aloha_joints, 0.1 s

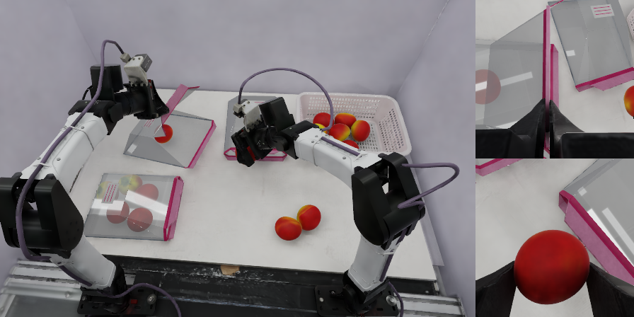R joints 30 103 77 -18 -17 -11, 389 -33 131, 44 59 -68, 75 -66 -8, 69. L joints -3 95 84 -21 24 -6, 465 203 242, 74 -45 -50, -34 -89 31, 3. Camera -129 -27 838, 57 3 -82, 1 -100 -3
[-0.055, 1.658, 1.461, -0.371, 0.415, -0.109, 0.04, 0.516, 1.804, 1.342, -0.322, -0.299, -0.187, 0.75]

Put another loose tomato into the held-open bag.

[-0.055, 1.658, 1.461, -0.371, 0.415, -0.109, 0.00, 0.538, 1.907, 1.445, -0.228, -0.388, -0.243, 0.39]
